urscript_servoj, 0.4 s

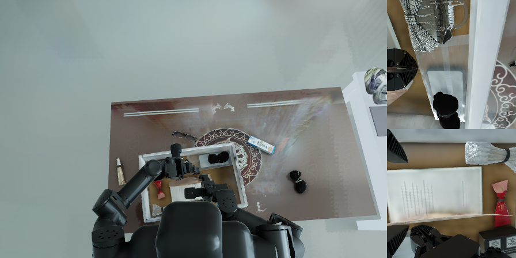R joints -4 -30 59 -119 54 56 63, 260 -46 80, 16 26 -95, 98 5 18, 94. L joints -29 22 -55 -73 107 42 34, 357 -33 37, 5 -54 -84, 8 -83 55, 0. Camera 78 -20 1470, 34 0 -94, -4 -100 -1
servoj([-0.0643, -0.5197, 1.0342, -2.0716, 0.9479, 0.9717, 1.0992]) # right
rq_move(0) # right
servoj([-0.4988, 0.3888, -0.9653, -1.2785, 1.8750, 0.7334, 0.6013]) # left
rq_move(255) # left

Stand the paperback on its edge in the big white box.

servoj([-0.0524, -0.4553, 1.0391, -1.9199, 0.8947, 0.9042, 0.9981]) # right
rq_move(1) # right
servoj([-0.5006, 0.3879, -0.9632, -1.2767, 1.8754, 0.7328, 0.6000]) # left
